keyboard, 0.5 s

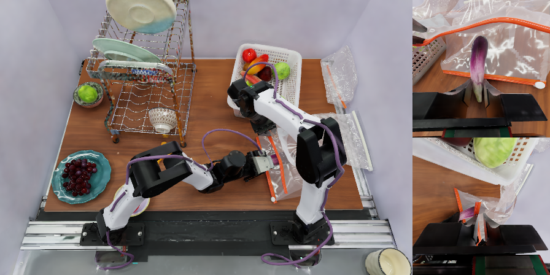R 232 832 494, 48 83 27, 83 -53 16, 13. L 205 929 411, 86 32 40, 33 24 -91, 26. Camera 954, 1 87 49, 100 -1 0

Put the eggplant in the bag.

R> x13 L> s1 x26
